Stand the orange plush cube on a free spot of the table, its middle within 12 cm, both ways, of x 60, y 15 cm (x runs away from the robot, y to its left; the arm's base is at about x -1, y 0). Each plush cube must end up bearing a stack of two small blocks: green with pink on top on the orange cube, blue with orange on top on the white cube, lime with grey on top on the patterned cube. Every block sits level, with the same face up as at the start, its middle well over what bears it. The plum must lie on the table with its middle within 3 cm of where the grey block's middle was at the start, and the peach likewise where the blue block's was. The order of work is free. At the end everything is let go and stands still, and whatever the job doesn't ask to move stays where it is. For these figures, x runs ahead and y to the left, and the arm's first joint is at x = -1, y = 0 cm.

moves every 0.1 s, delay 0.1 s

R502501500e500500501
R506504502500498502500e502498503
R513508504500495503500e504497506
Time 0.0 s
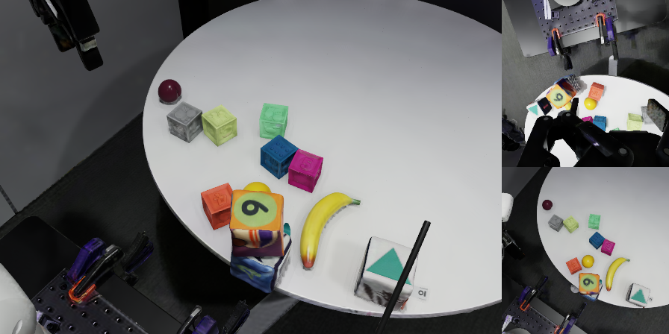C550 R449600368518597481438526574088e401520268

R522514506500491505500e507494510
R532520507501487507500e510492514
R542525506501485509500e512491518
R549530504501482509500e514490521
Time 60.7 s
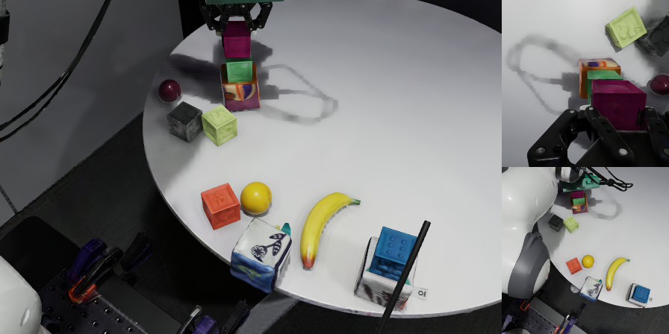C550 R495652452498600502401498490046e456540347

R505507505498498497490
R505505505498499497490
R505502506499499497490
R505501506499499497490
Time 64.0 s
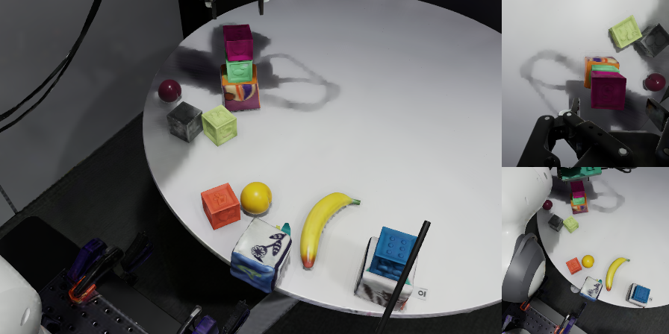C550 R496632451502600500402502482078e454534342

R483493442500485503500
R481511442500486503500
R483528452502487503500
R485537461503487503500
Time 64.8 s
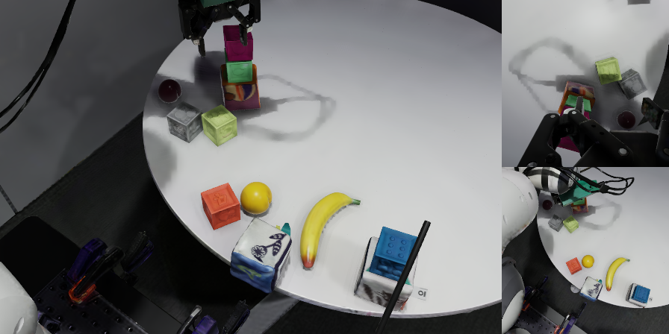C550 R489644429501600497409500458078e449525331

R495547489504488502500
R497549493504488502500
R498548496503488502500
R500538498503490501500
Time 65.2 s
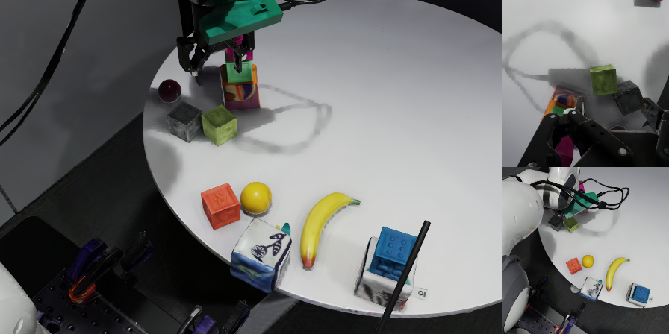C550 R487657426500600498414499449078e451527333

R502532499503491501500
R502527501504492500500
R503524501504493500500
R502522500503494500500
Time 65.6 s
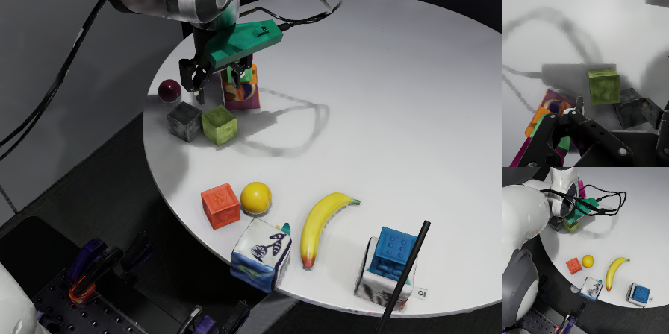C550 R487666426500600498417499444078e454530337

R502519500503494501500
R503517500503495501500
R503515501503495500500
R503514501503496500500
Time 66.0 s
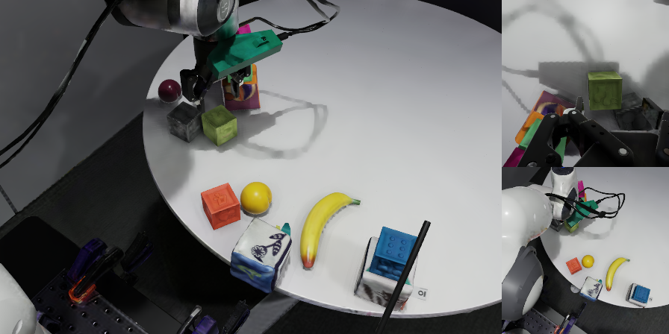C550 R486670425500600498420498441078e455532338

R503513501503496500500
R503513502503496501500
R503510502503496501500
R504507502503497500500
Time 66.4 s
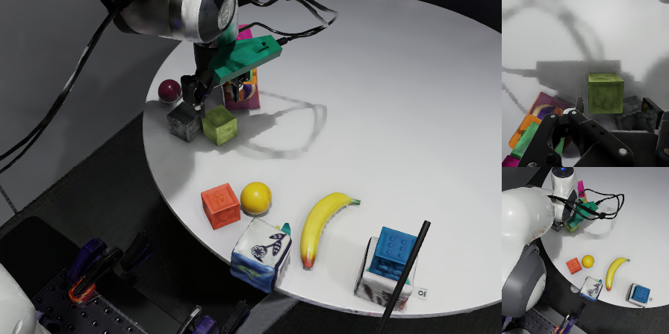C550 R486673425499600497421498439078e456533339

R504505502504498500500
R504503503504498500500
R504503502503498500500
R504503501503498500500
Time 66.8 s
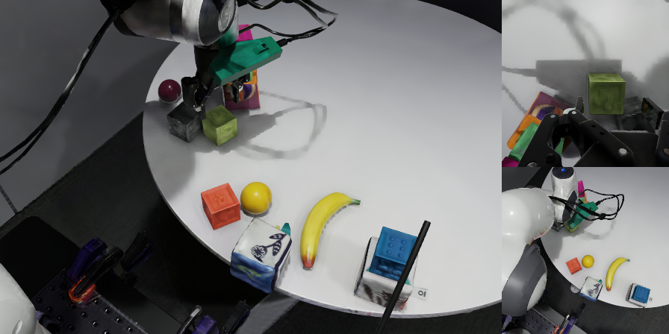C550 R486673426500600498421499438078e456533340

R503504500
R501503499
R499502499
hold
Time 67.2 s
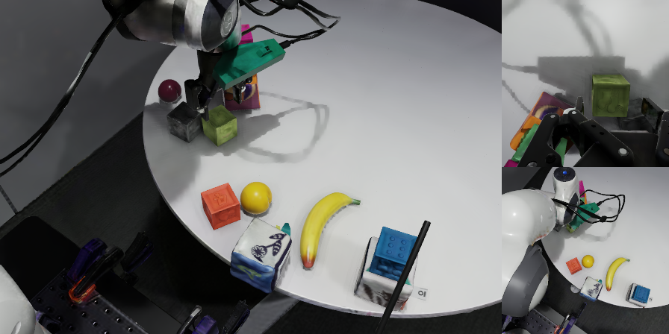C550 R488674425500600500422500437078e457534340

R498499500
R499498500
hold
hold
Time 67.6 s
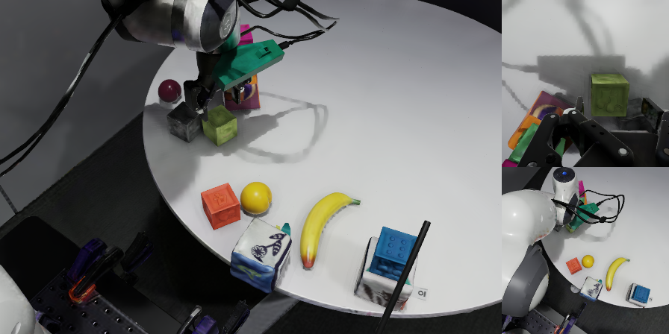C550 R487674426500600501422500437078e457534340

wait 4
R497503502500501500491
R495507504500501500491
R496518506500501500493
R498530508
R498539505
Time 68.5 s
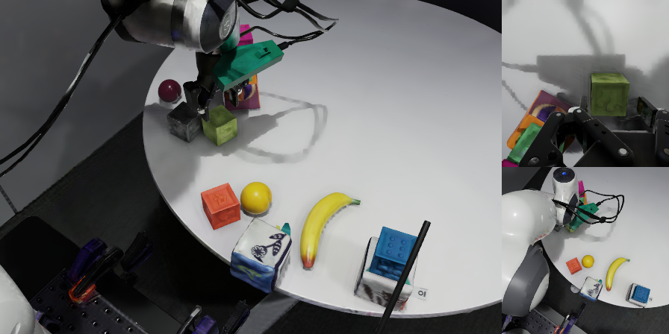C550 R486676426499600501422500437069e458535341

R499545503
R501535504
R503523505
R504512507499503498500
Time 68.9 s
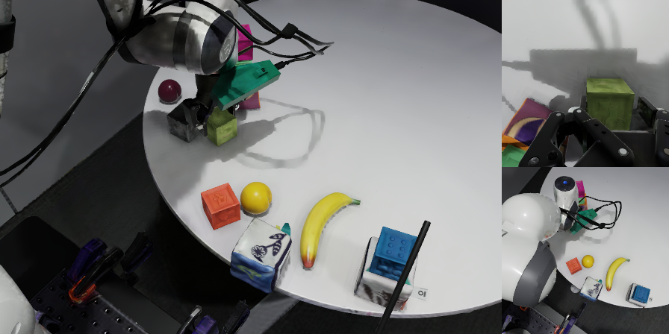C550 R485686425498600501423499436069e460539344

R504505508499503498500
R504504508499503498500
R504504507499502498500
R503505505499502498460
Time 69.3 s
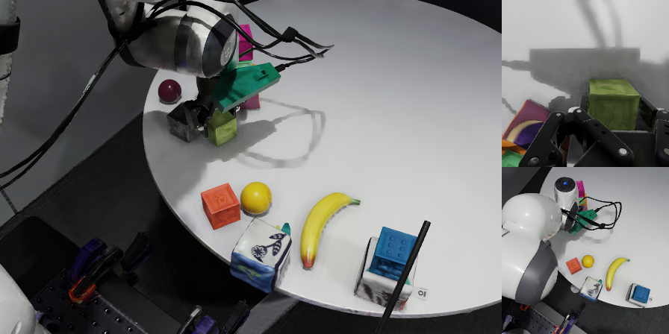C550 R486686426499600502422500437069e460540345

R502505503499501499460
R501504501499501500460
R501502499499500500460
R501488498499500500460
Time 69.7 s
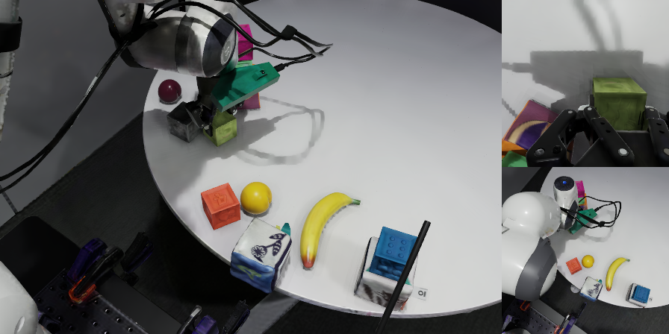C550 R486687427500600501422500438043e459541346

R500477497500500500460
R500460497500500500460
R500444496500500501460
R498450495
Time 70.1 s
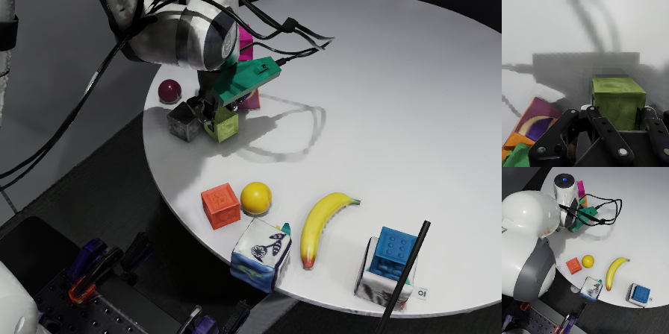C550 R487682428501600501422501438043e458539344

R495462494
R493479492
R491491490500500503490
R491496489500500504490
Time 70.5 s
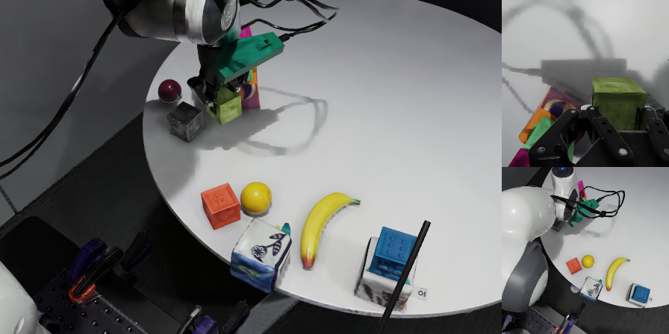C550 R488673429502600501422502438043e456535341

R491496490500500504490
R493494491
R496493494
R498493496
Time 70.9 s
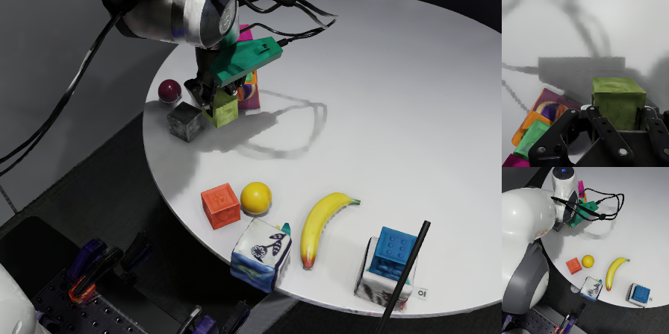C550 R486674427499600501421500439043e457534340

R499496498
R499498499
hold
R500502501
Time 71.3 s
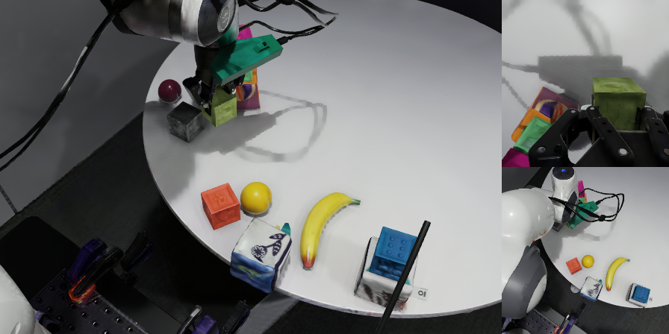C550 R486672426499600501422500438043e456533339

R501502501
R501502502
R501502502
R501502502
R501502502
R501502502
R501502502
R505493491500506500490
R508484480500512500490
R513479466499516499490
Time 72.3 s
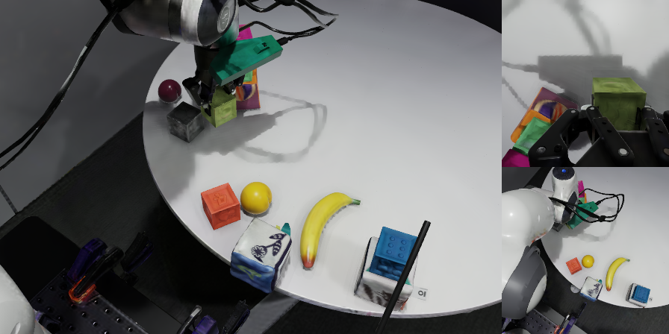C550 R486672426498600501420499440043e456531337

R515475455499519498490
R513474451499520498490
R512475448500521498490
R511477447500521499490
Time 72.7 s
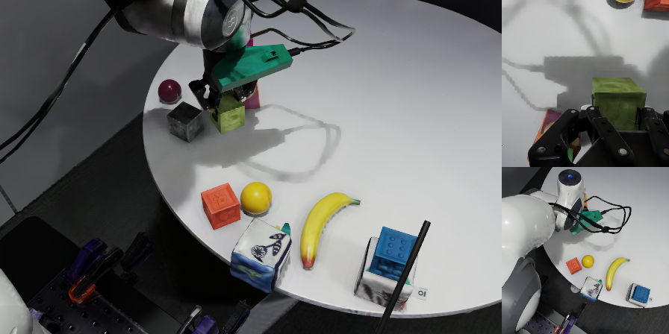C550 R491667414498600500411499454043e454527331

R510479448500520498490
R511481449501521498490
R511482449501521498490
R511484451502521498490
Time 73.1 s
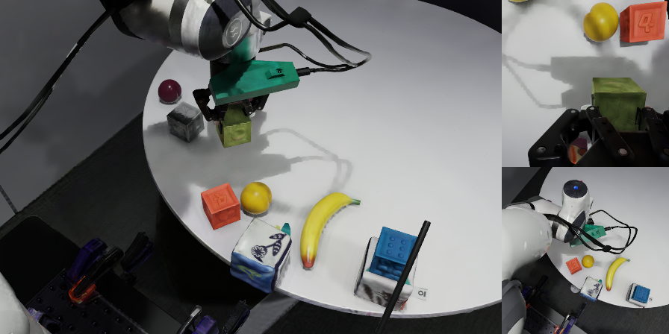C550 R495663400498600499404497472043e450521323

R513485452502521498490
R513485452502521497490
R513486453502520497490
R513487453502521497490
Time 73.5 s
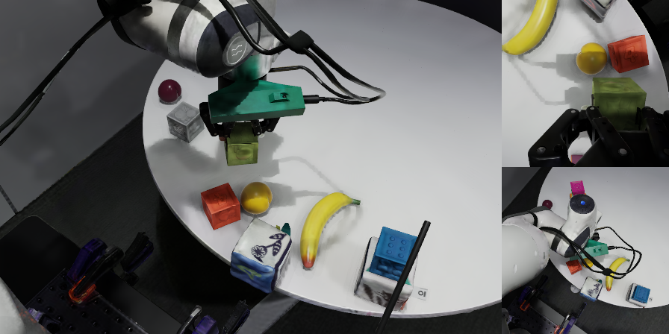C550 R499660386497600498401497490043e447517315

R513488453502521497490
R513489455502521497490
R513491454503521497490
R514493454503521497490
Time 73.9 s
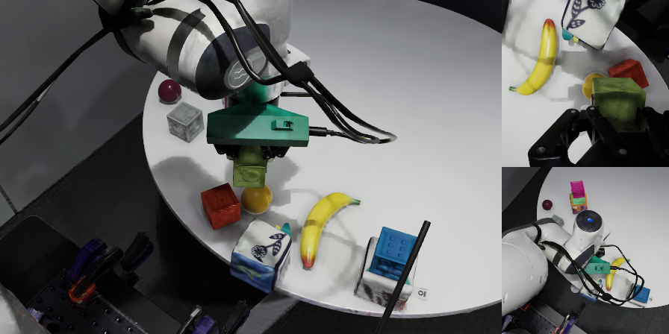C550 R503658372497600498400497508043e444515309

R513494455502520497490
R513499457502520497490
R512502462502519496490
R511505467502517496490
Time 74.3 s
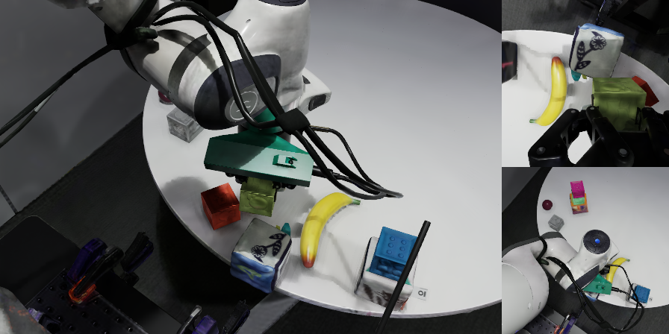C550 R506659358497600499403497526043e442514304

R509505472502515496490
R507503481501511497490
R505504489501509497490
R504506495501507497490
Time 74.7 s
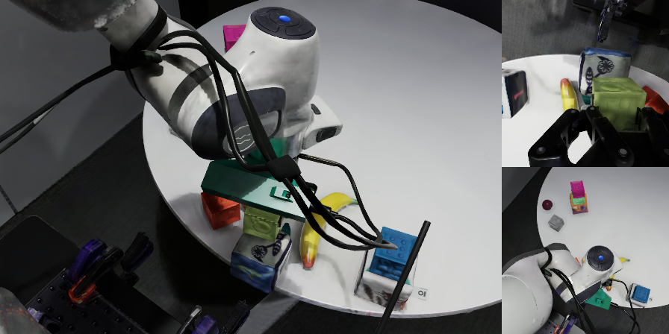C550 R508662351497600499407498536043e442514303

R504508497501506496490
R504510498501505497490
R504511497501505497490
R505511498501505497490
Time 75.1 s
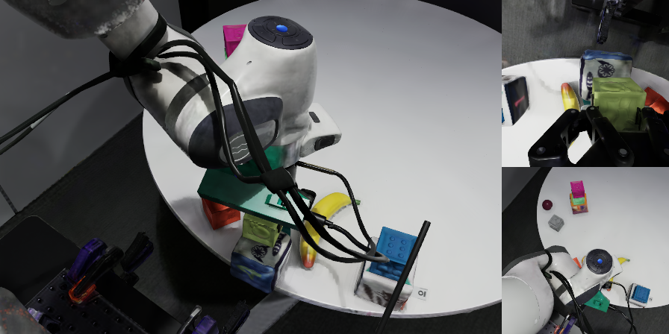C550 R507664350498600500408498539043e443514303

R506511498501505497490
R505509499501505497490
R505506499501504498490
R505503500501504498490
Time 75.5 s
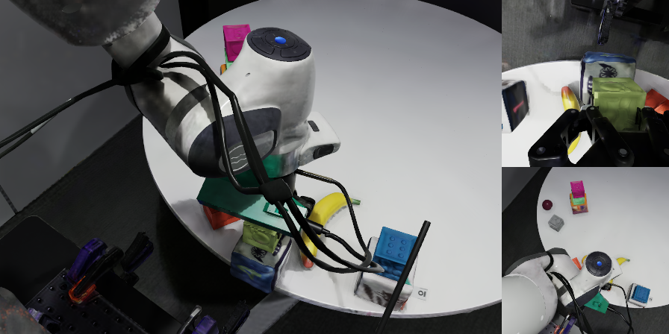C550 R507667349498600500409499541043e445515305

R505501500501503498490
R505500501501503497490
R505500501501503497490
R504500500501502498490
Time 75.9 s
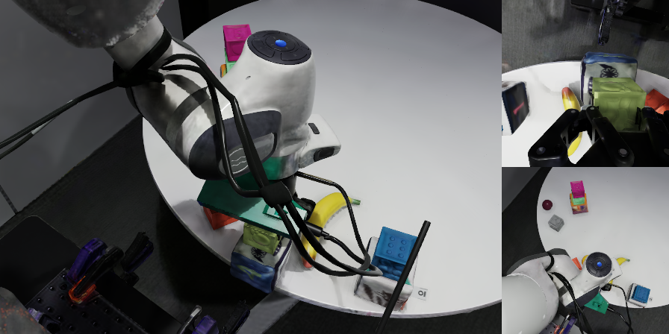C550 R508667350499600500409499542043e446515305

R502501499500501499540
R501500499500501499540
R500500500500500499540
R500500500500500500538
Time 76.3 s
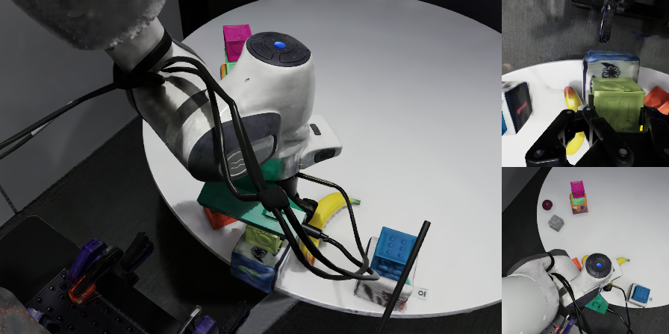C550 R509667350500600501410500544059e446515305

R499500499499499500530
R500500500499499500521
R500500500499499500512
hold
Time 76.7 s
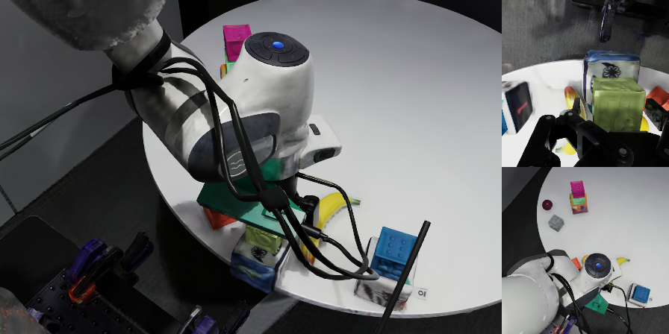C550 R509667349501600501410500543088e446515305

hold
hold
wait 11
R500483501
R500467501
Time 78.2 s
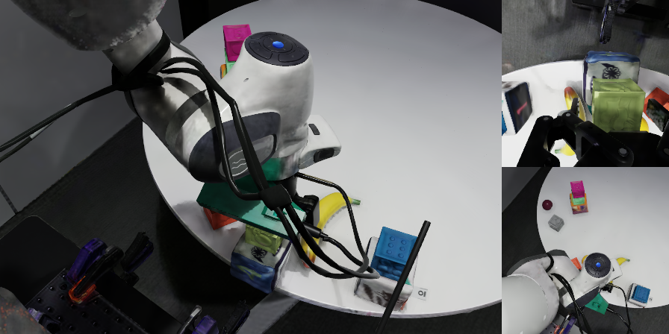C550 R509667349500600500410500543088e444514304

R500446504501504500500
R498429507501507499500
R494439519502510498500
R490455531502512498500
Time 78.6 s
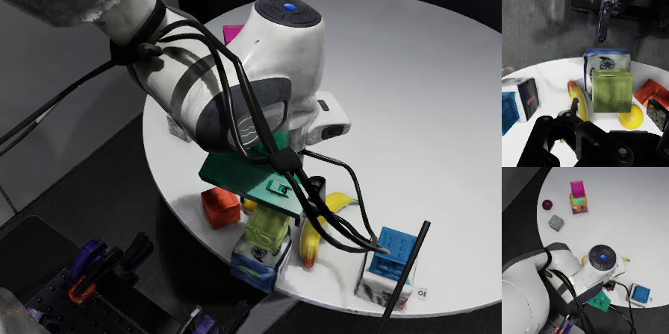C550 R510652352499600500412500548088e438513299

R486475538501512499500
R486499541500512500500
R488516542500512501500
R491528542500512501500
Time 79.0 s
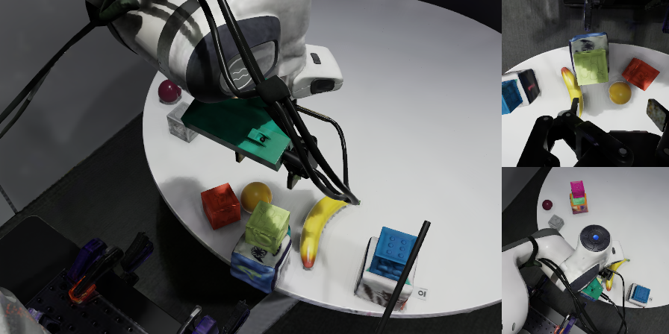C550 R506646362501600500419501559088e434512298

R496526532501509501500
R498532530501509500500
R500537529502510500500
R499539529502510500500
